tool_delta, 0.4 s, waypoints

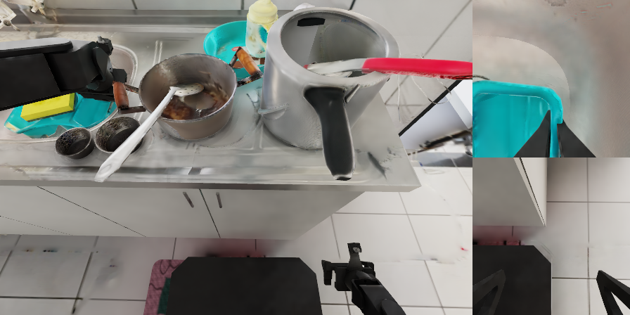R 330 767 44, 0 86 50, 100 0 -1, 99. L -328 409 423, -16 94 31, 99 15 5, 4. Base. Camera 345, -1 86 50, 100 1 0

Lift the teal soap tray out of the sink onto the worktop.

R500500500500500500499 L507501490499503500496
